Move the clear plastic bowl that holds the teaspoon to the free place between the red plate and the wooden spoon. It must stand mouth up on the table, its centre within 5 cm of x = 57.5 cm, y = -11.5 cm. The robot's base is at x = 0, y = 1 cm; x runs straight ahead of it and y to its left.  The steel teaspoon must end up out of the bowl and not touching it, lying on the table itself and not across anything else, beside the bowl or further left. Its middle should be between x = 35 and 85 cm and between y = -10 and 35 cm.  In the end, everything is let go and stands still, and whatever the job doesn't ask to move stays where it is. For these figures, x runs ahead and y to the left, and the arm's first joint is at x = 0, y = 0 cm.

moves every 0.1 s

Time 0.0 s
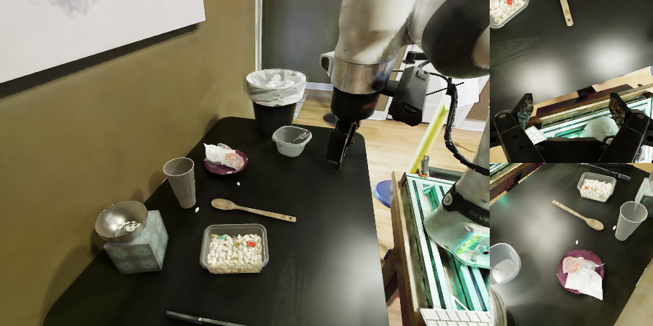C537 R551582359509599514556484581089e659479333

R498505512500500500495
R497510524500500500495
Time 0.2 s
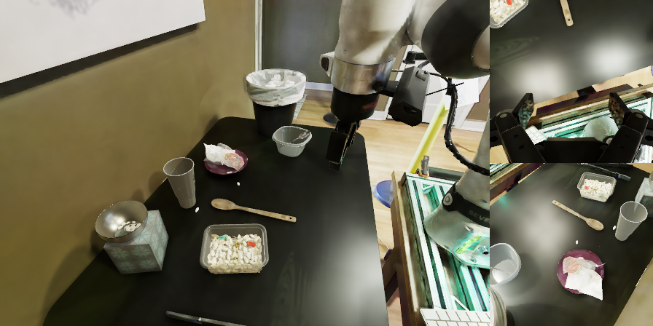C537 R551582360509599514556484581086e658479333

R495515538501500500492
R493519548
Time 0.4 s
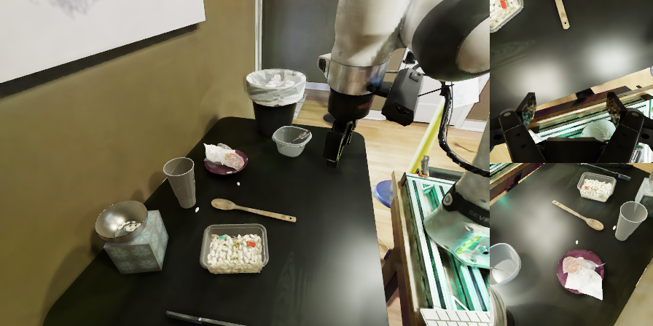C537 R551584365509599514557483581081e656479333

R492519548
R492519548
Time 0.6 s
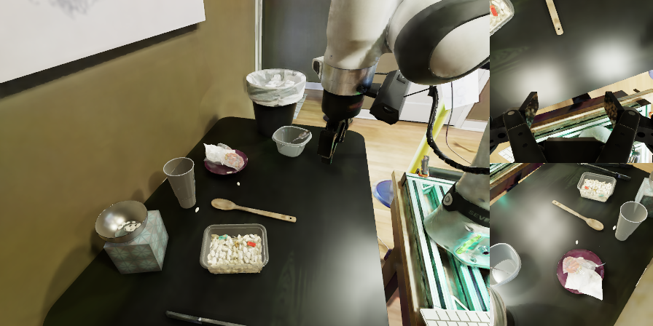C537 R550587371509599514557483580079e653477334

R491519548
R491519548501499499500
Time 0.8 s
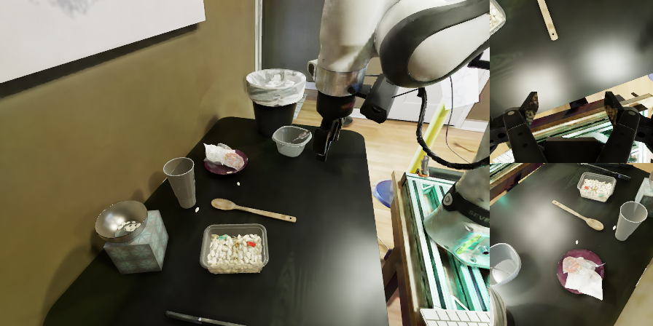C537 R549590378509599515557483580079e649476336

R490518549501499499491
R489518549501499499491
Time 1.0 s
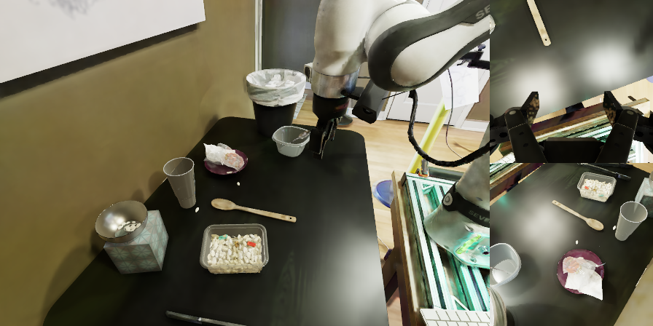C537 R549593384510598515558482580074e645475338

R487517549500498499493
R486517550
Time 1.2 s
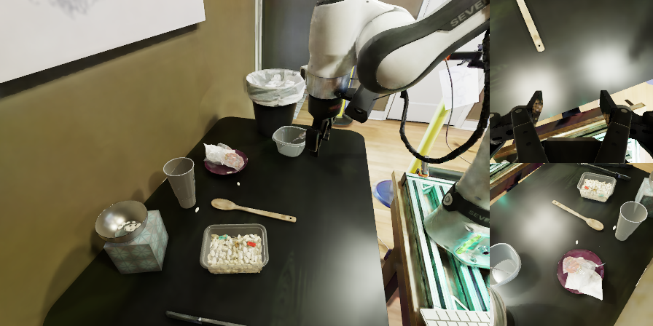C537 R549596391510598516557482580070e640475341

R486517552500498499500
R486517552
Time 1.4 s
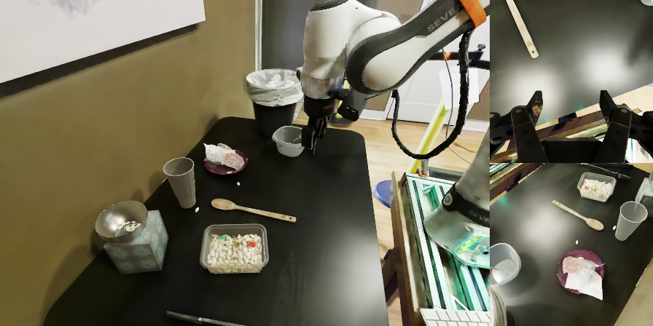C537 R548598397510598516557481580070e636474344

R486518552501499499491
R486518552501499499491
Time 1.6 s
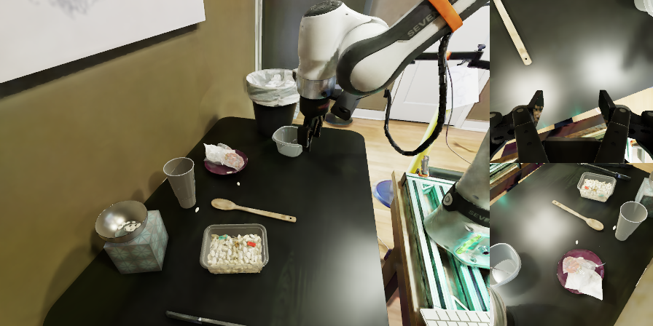C537 R547601404511598516557481580065e631474348

R486518552501499499493
R486518553
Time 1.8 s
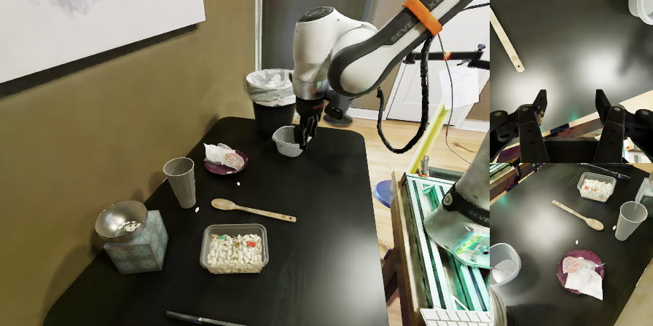C537 R546604410511598516558480579061e627474352

R486518554
R486518553501498499500
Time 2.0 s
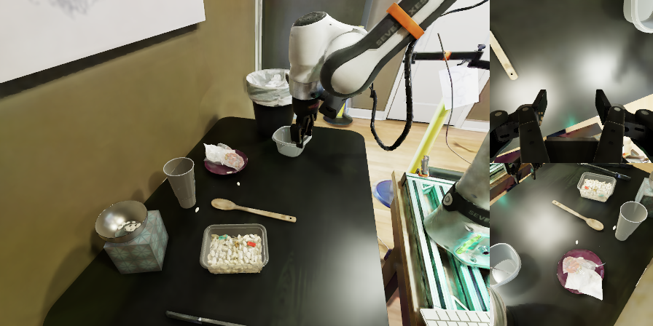C537 R545606417512598516558480579061e622475356

R487519554501498499491
R486519554501499499491
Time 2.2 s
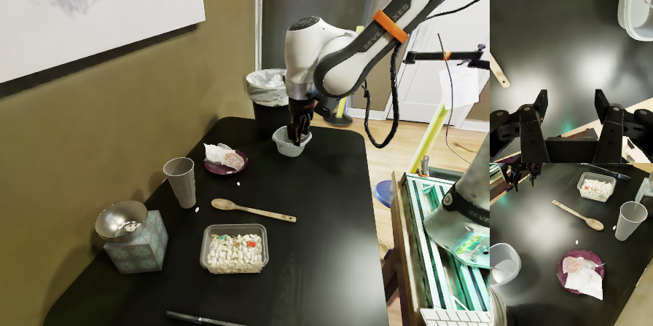C537 R544609424512598517557479579056e618476361

R487519554501499499493
R487519555
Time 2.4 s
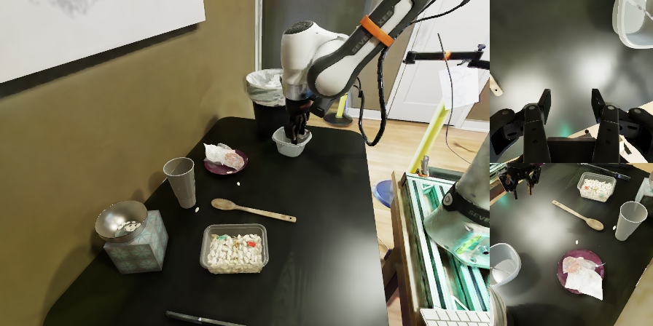C537 R543612430513598517558479579052e615478366

R487520555502498499500
R487519555
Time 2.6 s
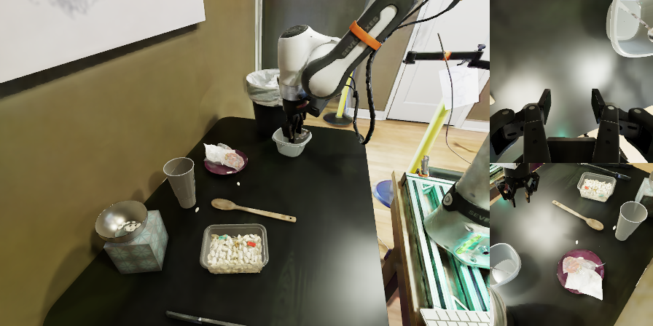C537 R542614437513598517558478579052e611480370

R487520555502498499495
R487520555502498500495
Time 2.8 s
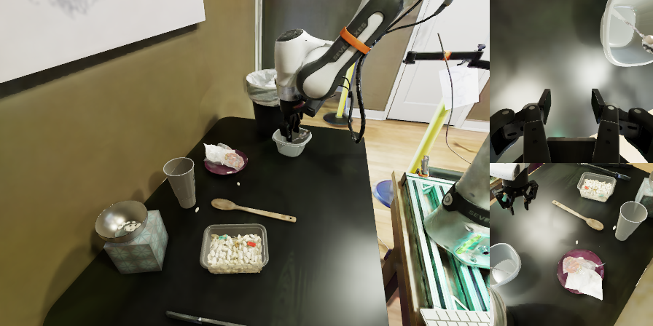C537 R541617443514597518558477579050e608482374

R487520555502498500495
R488523555
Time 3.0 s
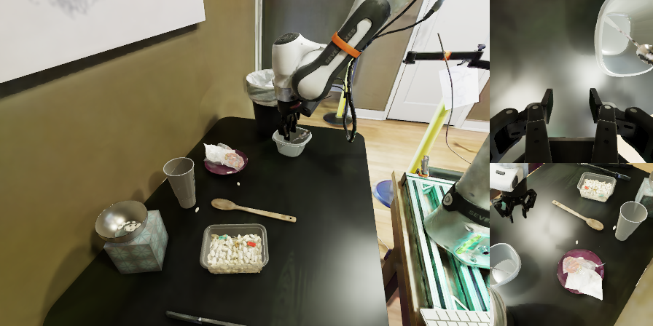C537 R540620450514597518558477578047e605485379

R489526554
R490527552
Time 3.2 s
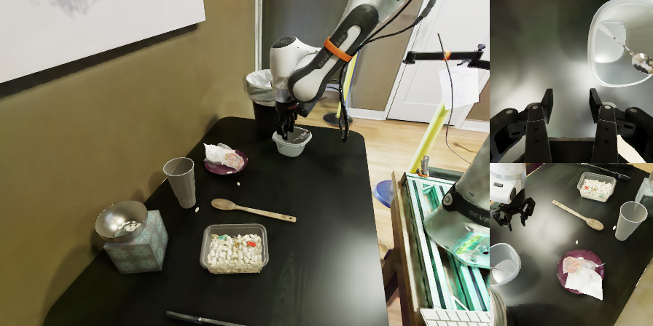C537 R540624456514597518558477578047e602488383

R492530546
R493529540
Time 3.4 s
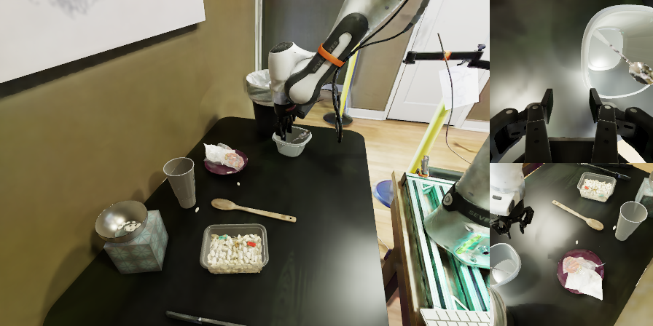C537 R539628461514597518558477578047e600492387

R494526533
R494522528
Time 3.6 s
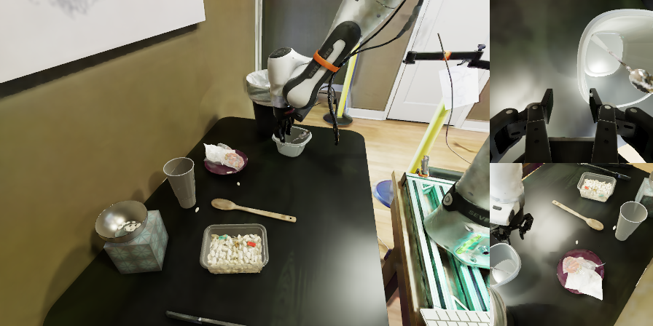C537 R539632465514597518558477578047e598495390

R495515523
R496511519
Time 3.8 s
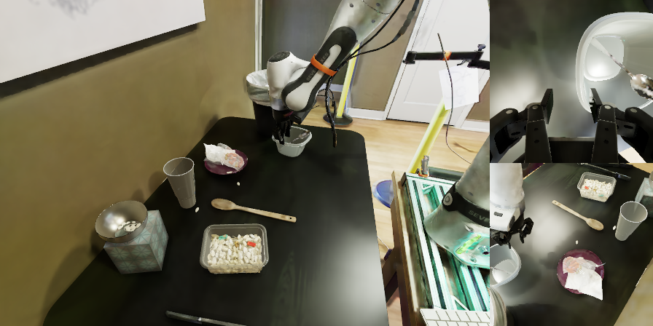C537 R539635466514597518558477578047e596497392

R497509516
R498508514
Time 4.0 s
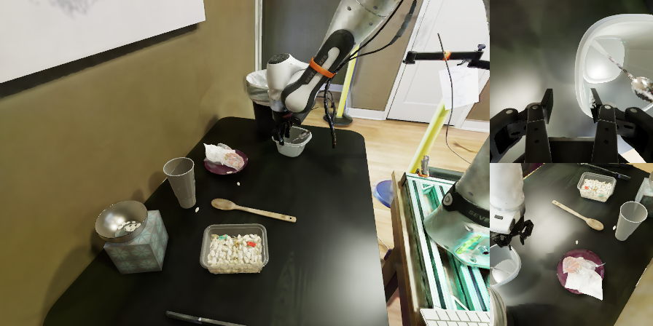C537 R539637467514597518558477579047e596498393

R498508513
R499508513
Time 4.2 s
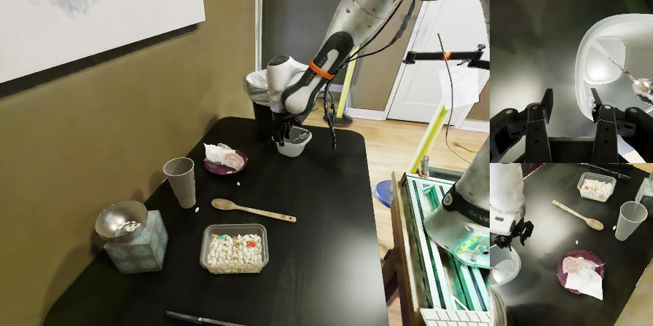C537 R539638467514597518557477579047e595499393

R499508514
R498507513
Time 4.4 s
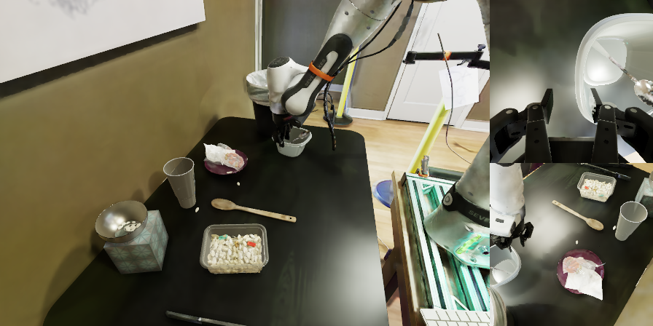C537 R539639468514597518557477579047e595500394

R498504513
R497502512
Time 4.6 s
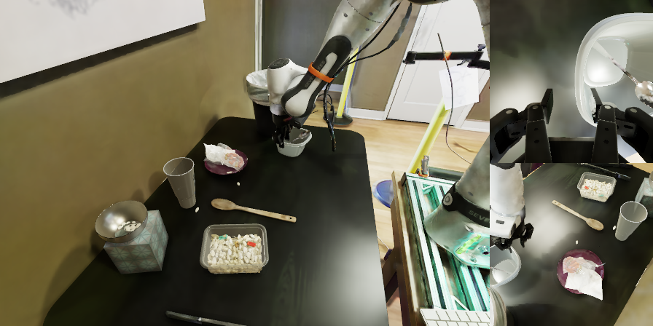C537 R539640468514597518557477579047e594500394

R497500511
R498498511
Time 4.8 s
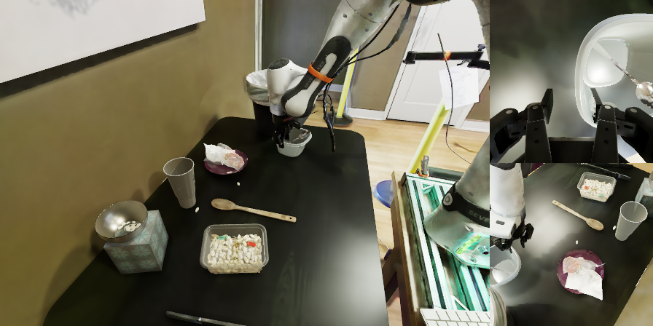C537 R539641468514597518557477579047e594501395

R498498511
R498498510
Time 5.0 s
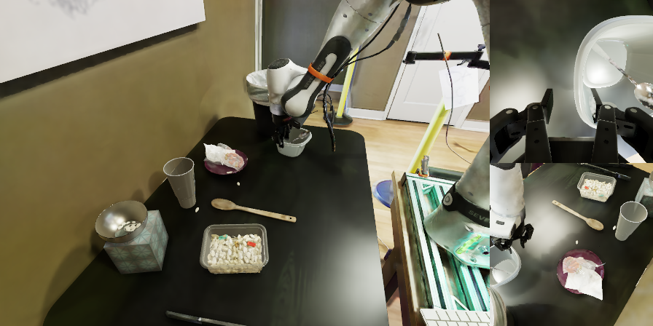C537 R539640469514597518557477579047e594501395

R498499509
R499500506
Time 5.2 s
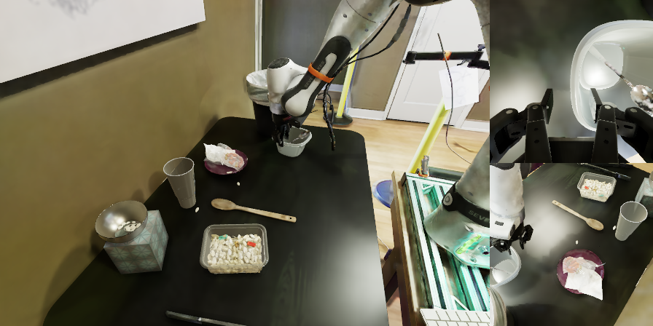C537 R539640470514597519557476579047e594501395

R499501503
hold
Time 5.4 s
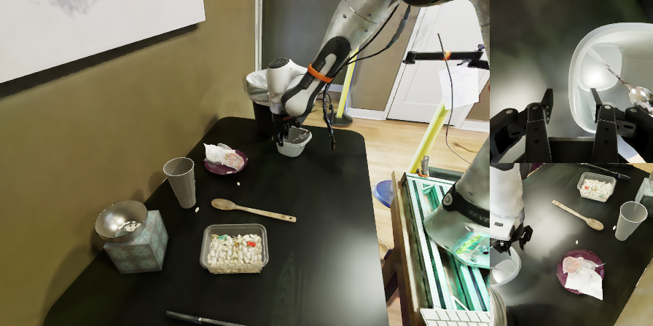C537 R539640471514597520556476579047e594501395

hold
hold
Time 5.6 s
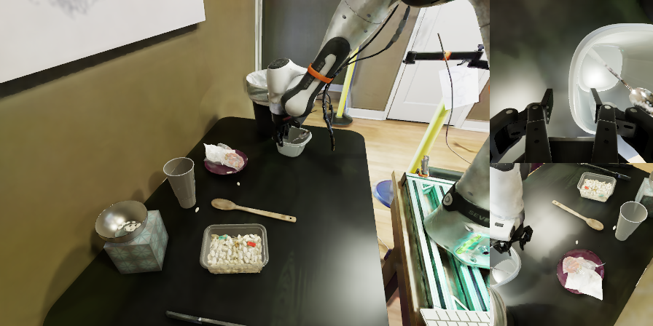C537 R539641471514597519556476579047e594502396

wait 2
R502508502500501499500
R504517505
R505522507
